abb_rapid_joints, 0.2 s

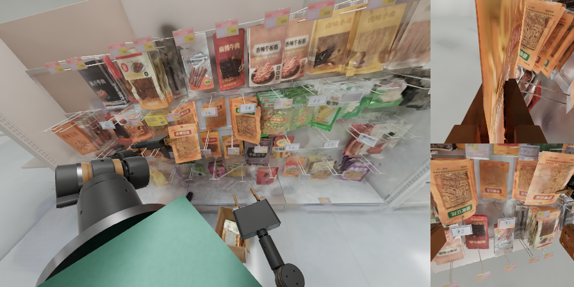R joints 111 -126 43 59 76 -9 -92, 378 271 800, 45 89 5, -89 45 -1, 72. L joints -71 -33 73 -43 12 -106 100, 353 761 874, 68 -72 10, 70 61 -37, 4. Base. Head 49 43. Camera 126 40 1356, 45 64 -62, 73 -66 -16
T_ROB_R: MoveAbsJ [110.6,-125.8,43.4,59.0,76.1,-9.2,-92.5], vmax, fine, tool0;
T_ROB_R: g_MoveTo 71.8;
T_ROB_L: MoveAbsJ [-71.0,-33.4,72.6,-43.0,11.8,-105.8,99.8], vmax, fine, tool0;
T_ROB_L: g_MoveTo 4.3;
Set_base [0.0,0.0,0.0];
Set_head [48.7,43.0];

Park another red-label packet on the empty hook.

T_ROB_L: MoveAbsJ [-70.4,-32.6,72.1,-38.3,11.3,-110.2,100.1], vmax, fine, tool0;
T_ROB_L: g_MoveTo 2.0;
Set_base [0.0,0.0,0.1];
Set_head [48.7,43.1];
